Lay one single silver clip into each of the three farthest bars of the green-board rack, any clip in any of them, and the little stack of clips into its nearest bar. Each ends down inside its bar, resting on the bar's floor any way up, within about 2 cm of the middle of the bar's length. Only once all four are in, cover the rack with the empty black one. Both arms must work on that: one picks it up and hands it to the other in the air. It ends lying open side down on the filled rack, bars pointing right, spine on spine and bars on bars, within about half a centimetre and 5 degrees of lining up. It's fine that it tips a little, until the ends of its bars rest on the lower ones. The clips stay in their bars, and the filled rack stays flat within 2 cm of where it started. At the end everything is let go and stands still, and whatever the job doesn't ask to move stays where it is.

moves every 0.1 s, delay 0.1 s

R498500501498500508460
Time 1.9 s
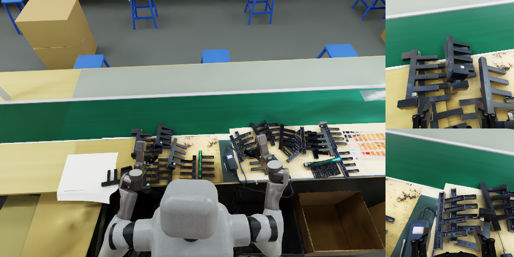C557 R578789409478558578596497529070e582780283 L433792399507559580600501490071e409778273

R496500501496500515460
R492499505492499516460
R486499507488498516478
R473498513481494510489
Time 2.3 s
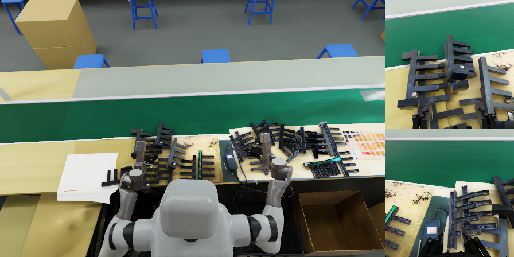C557 R574790409465560572594520530023e583779288 L433792399507559580600501490071e409778273

R463502516476489505500
R477498513484493500500
R471511510477489492500e575415556
R459520512470484485500e558393586
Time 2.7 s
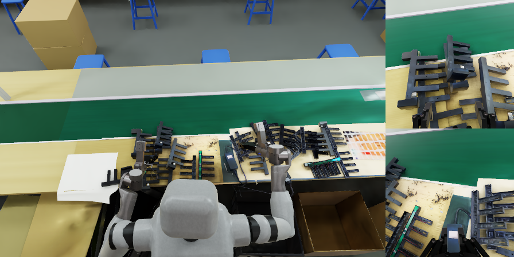C557 R561788415451567556587533536016e597769303 L433792399507559580600501490071e409778273

R459527515471479476500e529387603
R469532519474477469500e497384609
R481537522481474464500e472394603
R490539526487470461500e450401596
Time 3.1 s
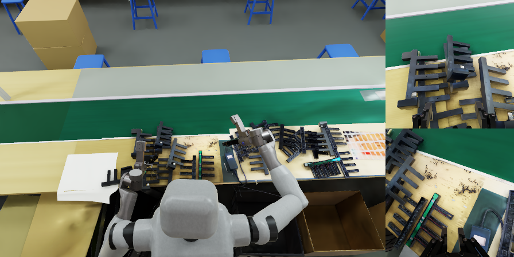C557 R539795416449582527580534550016e604748326 L433792399507559580600501490071e409778273

R499537529494465461500e438413583
R506535530500461463500e430428568
R512529528504459467500e432447549
R511524522506461474500e440470531
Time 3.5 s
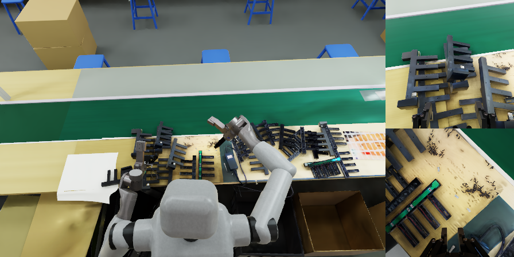C557 R532812422478597502554511583016e586728350 L433792399507559580600501490071e409778273

R503520512504468485500
R498524503502470491500
R498525502501478493500
R498528500500486496500
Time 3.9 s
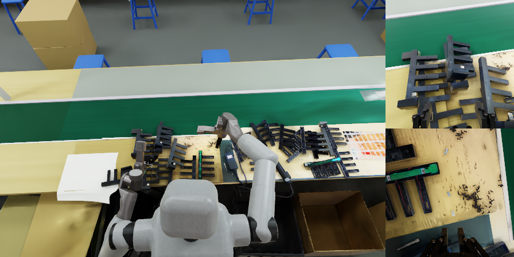C557 R532819426492600501518500598016e571723357 L433792399507559580600501490071e409778273

R499525499500493498500
R501522498
R500513499
R500505499
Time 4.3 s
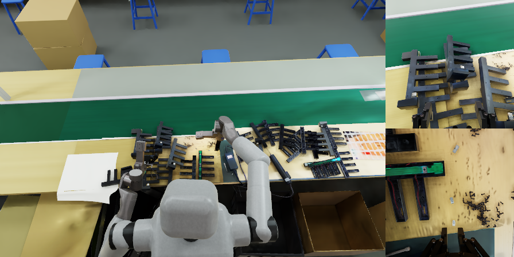C557 R532828426495600501509500600016e564728357 L433792399507559580600501490071e409778273

R500501500
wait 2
R501509502
R502517505
R502516502
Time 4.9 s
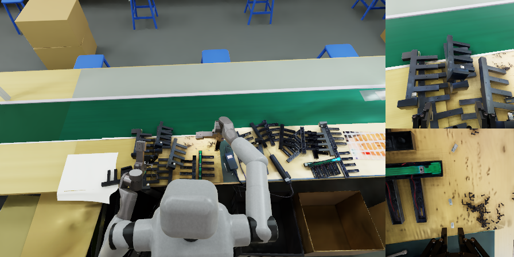C557 R532830427495600501509499600016e562730357 L433792399507559580600501490071e409778273

R500509499
R500506499
R500507500
R501507499499501500492
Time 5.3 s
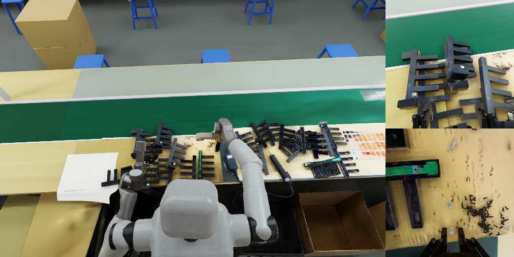C557 R532834427495600501509499600016e558734356 L433792399507559580600501490071e409778273

R501505498499501500492
R500504497
R499504496
R499504496500500500492
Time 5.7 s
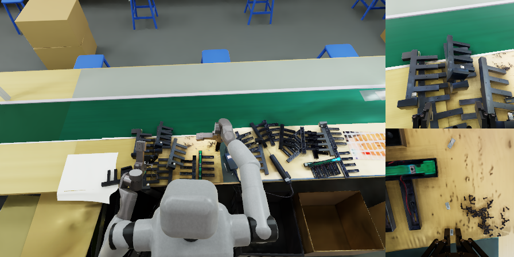C557 R532835427495600501510499599007e556735356 L433792399507559580600501490071e409778273

R500504496499499500492
R500503496
R500503497
R500503497
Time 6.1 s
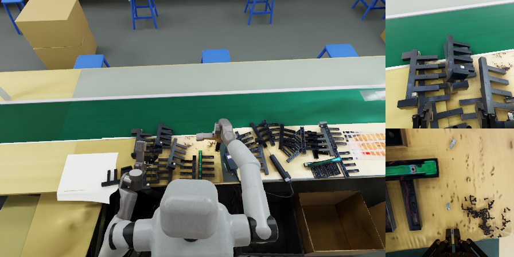C557 R532835427495600501509500600004e556735356 L433792399507559580600501490071e409778273

R499498499
R499494500
R499486501
R501479503
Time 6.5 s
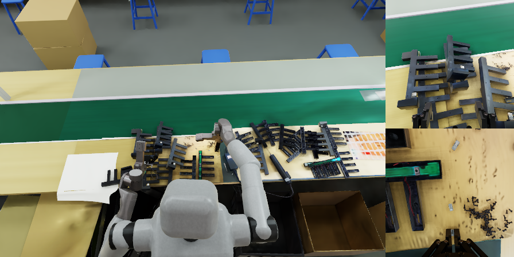C557 R531834426495600500509501600004e558733356 L433792399507559580600501490071e409778273

R496483495
R488490486
R478495476
R474495472
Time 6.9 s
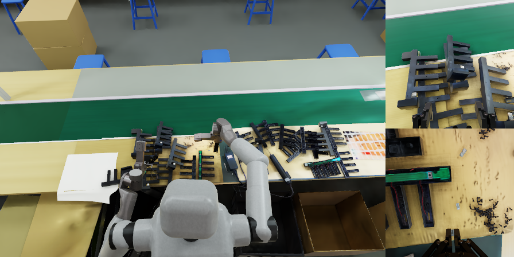C557 R529830422496600500510500600004e564729357 L433792399507559580600501490071e409778273

R479499477500500501497
R486501485
R495503494
R498505498
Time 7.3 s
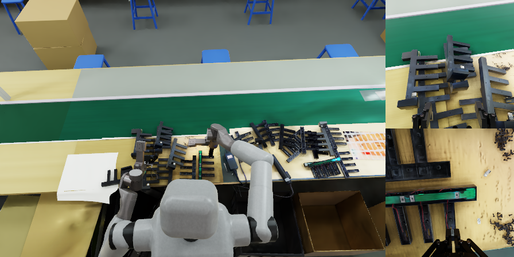C557 R521830414496600500510500600004e569728357 L433792399507559580600501490071e409778273

R500503501
hold
R498499501
R499499501
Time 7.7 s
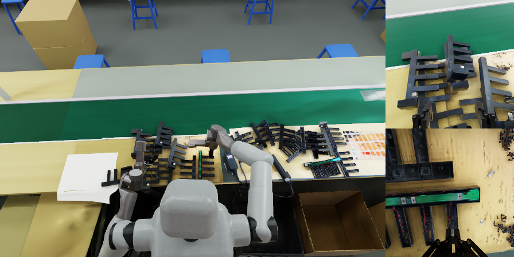C557 R521831414495600500510500600004e568728357 L433792399507559580600501490071e409778273

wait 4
R500499501500500500514
R500499501500500500512
R500499500500500500508
hold
R500495500
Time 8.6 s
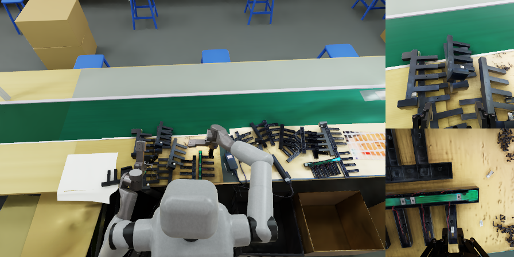C557 R521831414495600500510500600014e568728357 L433792399507559580600501490071e409778273

R500491501
R500493509501496500500
R500496517502492500500
R501500525503488500500
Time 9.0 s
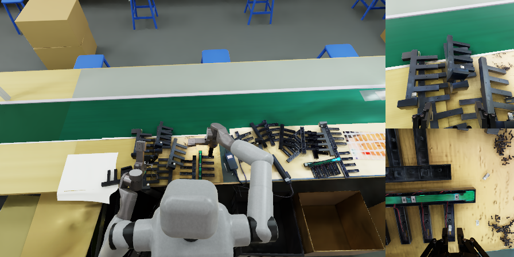C557 R521829416495600501505500600014e567727357 L433792399507559580600501490071e409778273

R501501530504485500500
R502507523503489499500
R502511514502494499500
R502509505
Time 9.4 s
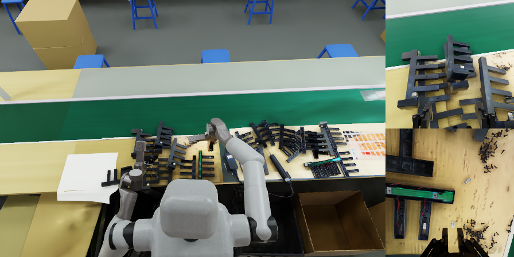C557 R520829426493600504488495599014e559729358 L433792399507559580600501490071e409778273

R502504500
R501502499
R501502499
R501502499
R501502499
hold
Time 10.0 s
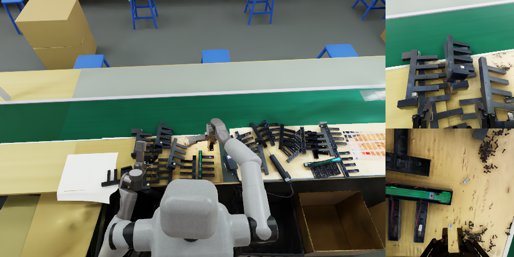C557 R521831427494600505487494599014e556731357 L433792399507559580600501490071e409778273

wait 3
R500504499
R499508499
R499509499
R500509500
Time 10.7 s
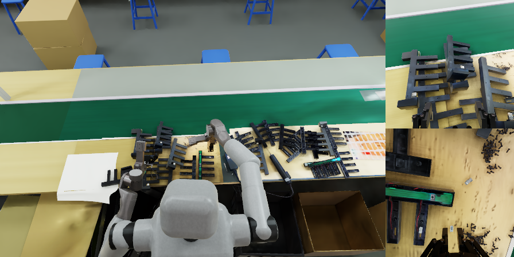C557 R521833427494600505486495599014e555732357 L433792399507559580600501490071e409778273

R501506500500500500494
R500505499500500499494
R500503499
R500503499
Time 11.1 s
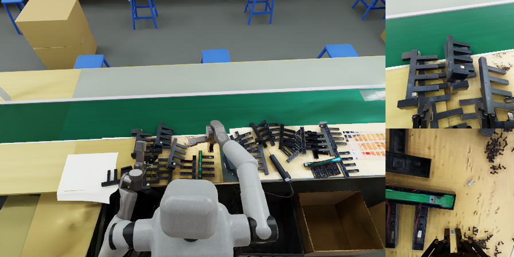C557 R521835427495600505486495599008e553734356 L433792399507559580600501490071e409778273

R500502499500500500492
R500502499500500500492
hold
hold
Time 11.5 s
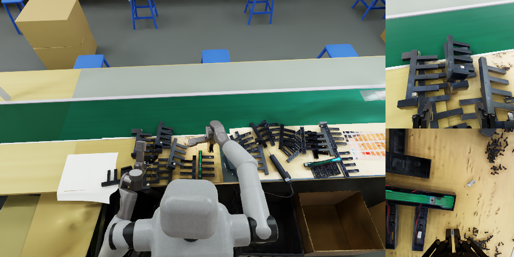C557 R521835427495600505486495599004e553734356 L433792399507559580600501490071e409778273

hold
R500497500
R499492502
R500485502
R501479503
R501484495500501501497
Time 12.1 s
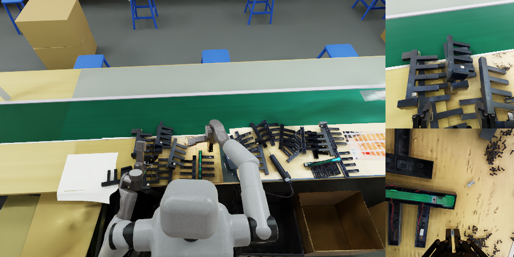C557 R520831426495600504486495599004e557731357 L433792399507559580600501490071e409778273

R501490486500502501497
R501495471500503501497
R501496461501503501497
R501496460500502501497
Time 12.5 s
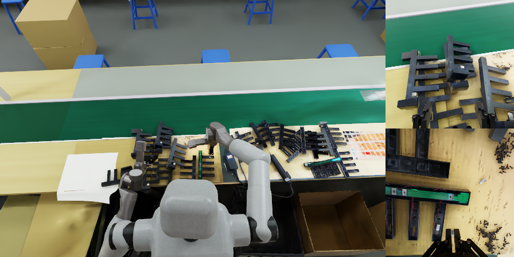C557 R521830417495600505490495599004e567727357 L433792399507559580600501490071e409778273

R500496464499502501497e532502491
R500498477e522506492
R498503483500502502497
R500505492
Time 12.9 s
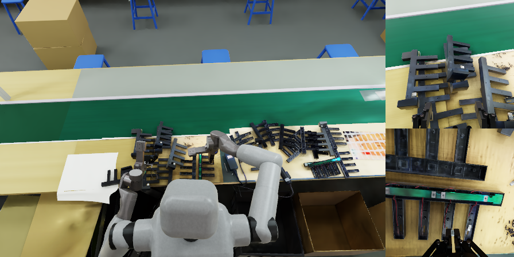C557 R521830405495600505492495600004e578726354 L433792399507559580600501490071e409778273

R500505497
R500502501
hold
R499499501
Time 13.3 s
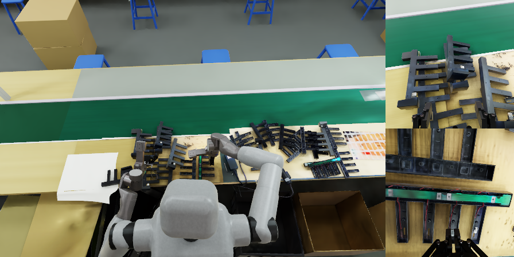C557 R521831403495600505493495600004e579728354 L433792399507559580600501490071e409778273

R499499501
R499499501
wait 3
R500499500500500500514
R500498500500500500511
R500498500500500500508
hold
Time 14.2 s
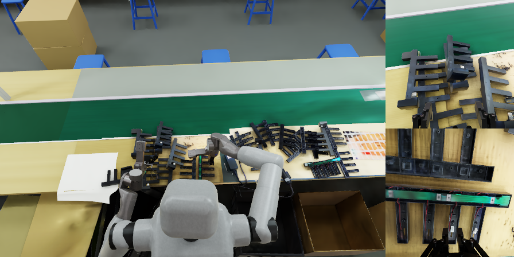C557 R521831403494600505493495600013e580728354 L433792399507559580600501490071e409778273

R501495501
R501492501
R506492497500496499500
R512494493499492499500
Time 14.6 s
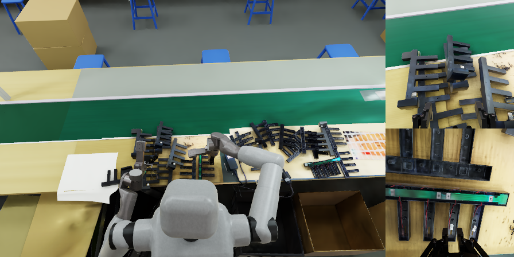C557 R521829403494600505492495600013e581726353 L433792399507559580600501490071e409778273

R524498487499487499500
R532499483500483498500
R538500478499480497500
R539499476499478498500
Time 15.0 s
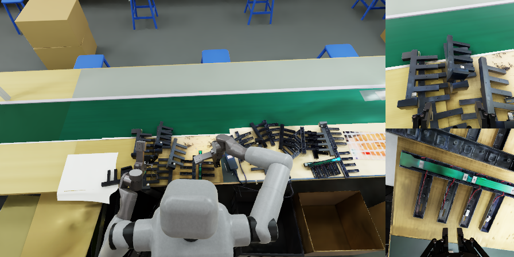C557 R530828397495600503471496595013e588722351 L433792399507559580600501490071e409778273

R541500477499478498500
R541500476499478497500
R534503480499482497500e524497483
R528505483499485498500e520501485
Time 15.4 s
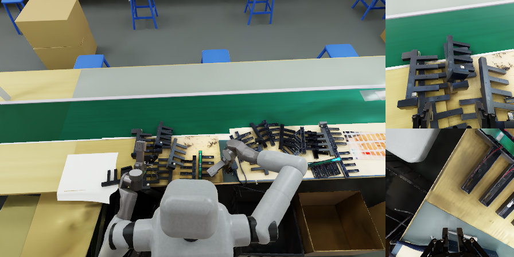C557 R546829387498600500441498581013e599717345 L433792399507559580600501490071e409778273

R518509486499490500500
R514511490499494500500
R507507495499497499500
R504503497
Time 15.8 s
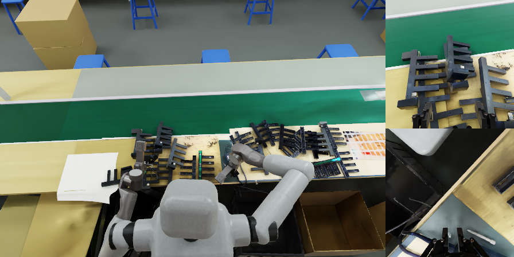C557 R552831383498600499430499572013e603718341 L433792399507559580600501490071e409778273

hold
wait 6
R502502503501501500500
R504504506
R504505504
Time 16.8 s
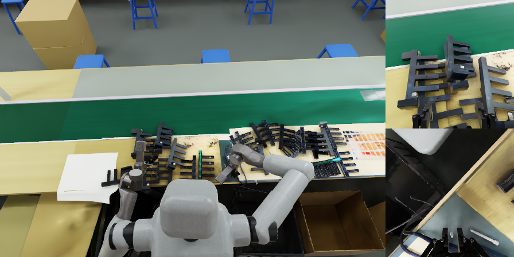C557 R553832383499600499431500572013e603718341 L433792399507559580600501490071e409778273

R502505502
R501506501
R500506500
R500505499500501500495
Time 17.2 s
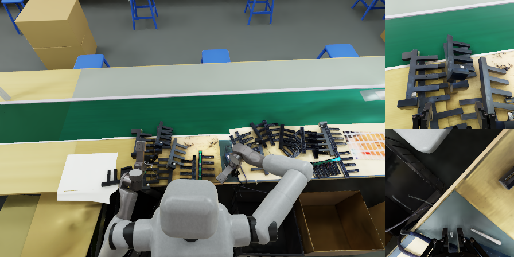C557 R554834384499600500431500572013e603719341 L433792399507559580600501490071e409778273

R500504499500501500495
R501504498
R502504498
R502504497499500500491
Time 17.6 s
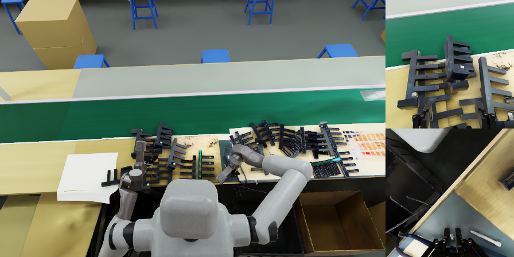C557 R554835385499600500431499573008e602719342 L433792399507559580600501490071e409778273

R502504497499500500492
R502503497
R502503497
R502503497
R501498498
R500494499
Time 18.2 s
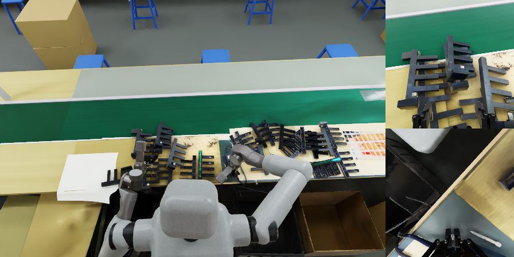C557 R554835384499600500431499573004e603719342 L433792399507559580600501490071e409778273

R499486499
R498480500
R491482503501504500496
R485488506501508500496
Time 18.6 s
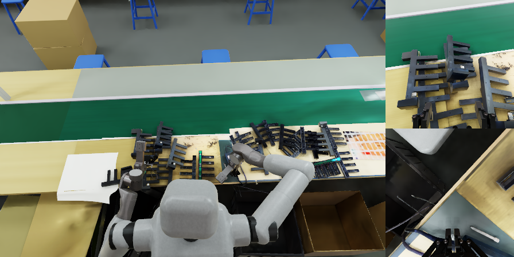C557 R554830383500600499432501573004e603717341 L433792399507559580600501490071e409778273

R474494508500513501496
R467497509500517501496
R462499510500519501496e480517513
R459500510500520501496e477520513
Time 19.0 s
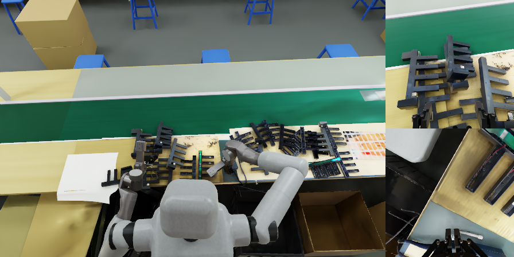C557 R543828387500600500450500587004e598719345 L433792399507559580600501490071e409778273

R457501509500521501496
R457501510500521501496
R462501509500518501496
R469501507500515501496
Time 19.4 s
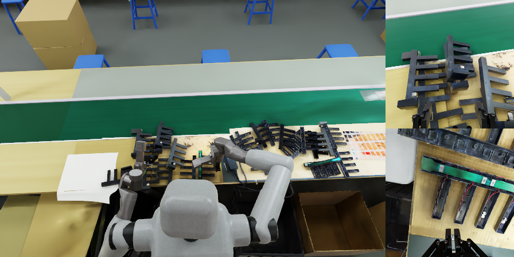C557 R527828391500600500479500598004e588726350 L433792399507559580600501490071e409778273

R478505505500510501496
R485509504500506501496
R493509501500504500496
R497507500
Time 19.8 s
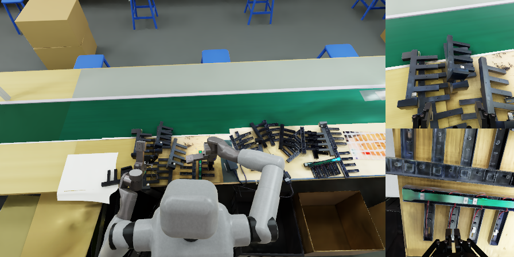C557 R520830393499600500492500600004e581730352 L433792399507559580600501490071e409778273

R499504500
hold
hold
hold
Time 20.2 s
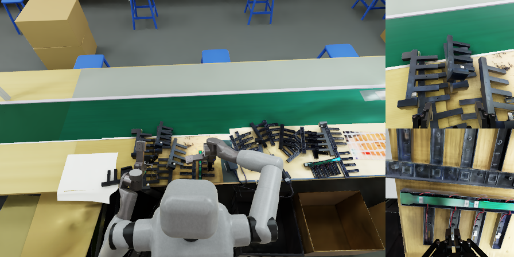C557 R519831393499600500493500600004e581731352 L433792399507559580600501490071e409778273

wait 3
R500499500500500500514
R500498500500500500513
R500498500500500500509
R500498500
R501494501
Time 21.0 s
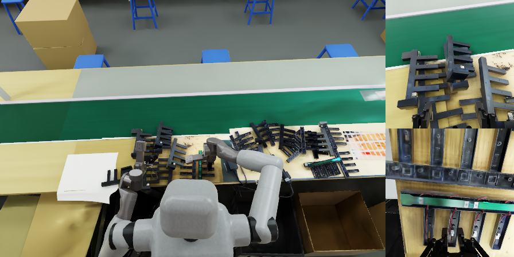C557 R519831393499600500493500600015e581731352 L433792399507559580600501490071e409778273

R501491501
R496481509501504502500
R492472515501508503500
R486480528502515505500
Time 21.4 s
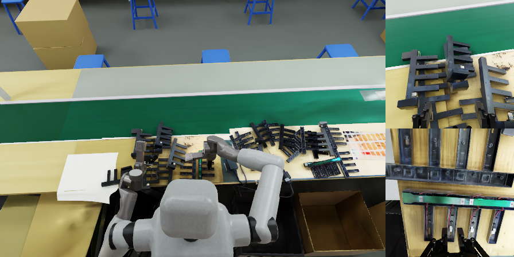C557 R518826395498600500497500600015e581730353 L433792399507559580600501490071e409778273

R481493536503520507500
R477505538503523508500
R475510539502524509500
R475512539502525510500
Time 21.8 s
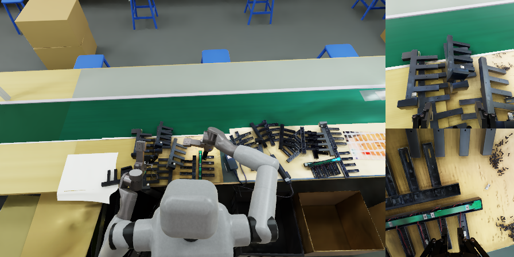C557 R510823411488599507527496596015e575734353 L433792399507559580600501490071e409778273

R475512539502526510500
R478513532501522508500
R480513525500517507500
R486512517500512505500
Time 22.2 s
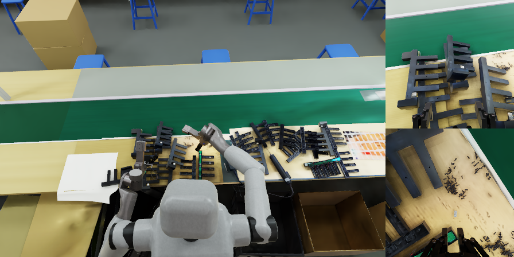C557 R502827427480597517558498582015e561742353 L433792399507559580600501490071e409778273

R491511511500508503500
R495507504500504501500
R498503500
hold
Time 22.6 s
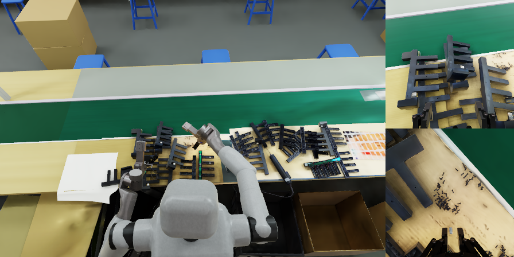C557 R499830431478596519566500575015e553744352 L433792399507559580600501490071e409778273

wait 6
R499504500
R498508500
R498509500
R500509499
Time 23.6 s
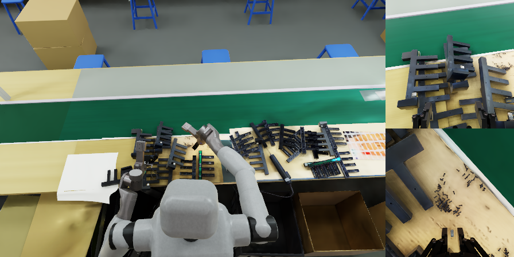C557 R498832431478596519566500575015e551744352 L433792399507559580600501490071e409778273

R501507499500499500493
R501505499500499500493
R501503499
R501503498
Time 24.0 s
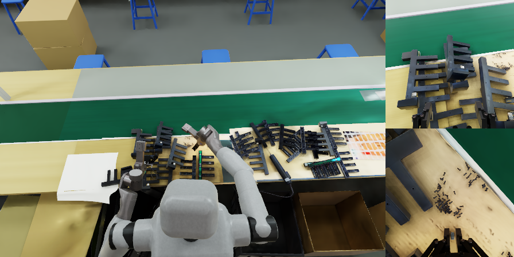C557 R498834431478596519566500576008e550745352 L433792399507559580600501490071e409778273

R501503498500500499491
R501502498500500499492
R501502498
R501502499
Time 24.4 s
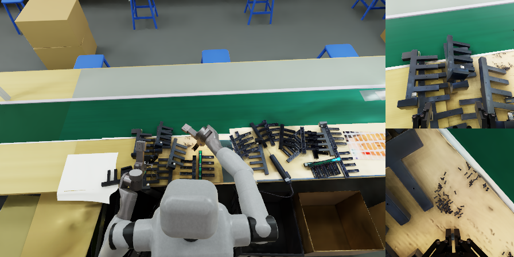C557 R498835431478596520565499576004e550745352 L433792399507559580600501490071e409778273

R502502500
R501497501
R501492502
R501485502
